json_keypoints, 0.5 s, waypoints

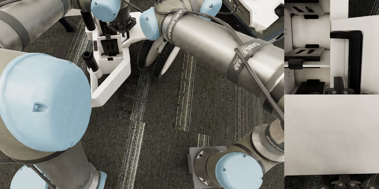R 549 -142 321, -1 -1 -100, 10 -99 1, 0. L 596 46 301, 0 0 -100, 10 -100 0, 0. Camera 81 -8 945, 31 -3 -95, -4 -100 2
{"right": {"points": [550.4, -141.4, 441.3, 548.4, -132.2, 321.3, 550.6, -152.5, 321.4]}, "left": {"points": [595.3, 46.7, 420.9, 596.6, 36.2, 300.9, 594.6, 56.4, 300.8]}}

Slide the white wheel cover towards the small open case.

{"right": {"points": [569.1, -149.7, 442.9, 568.1, -139.7, 322.9, 570.7, -159.5, 322.9]}, "left": {"points": [610.1, 41.1, 419.7, 611.6, 30.7, 299.7, 609.0, 50.6, 299.6]}}
